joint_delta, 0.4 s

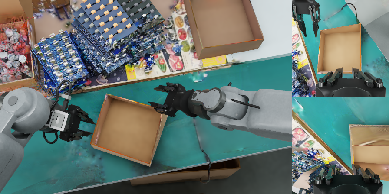R joints 27 44 -95 97 -103 15 -8, 554 -65 89, 48 47 -74, -81 55 -18, 43. L joints 2 -42 38 -93 3 7 72, 479 126 137, 3 -41 -91, -87 44 -23, 26. Camera 176 33 1202, 32 -6 -94, -20 -98 0

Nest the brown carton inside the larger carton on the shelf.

R502508490512473497508501 L485554521459470492492501
